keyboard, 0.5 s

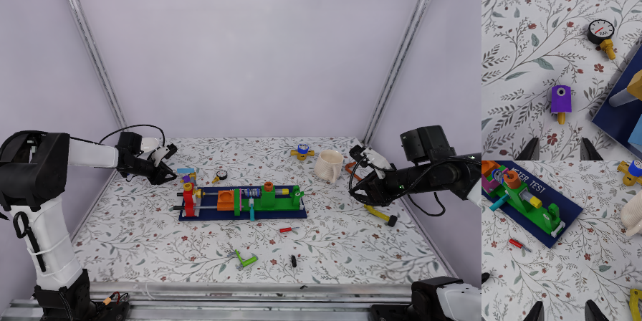R 302 456 418, -43 74 51, 76 0 65, 33. L -269 588 627, 57 69 45, 61 1 -79, 33. Camera 660, -1 64 77, 100 2 0

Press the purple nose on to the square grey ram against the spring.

R> x1 L> f5 s1
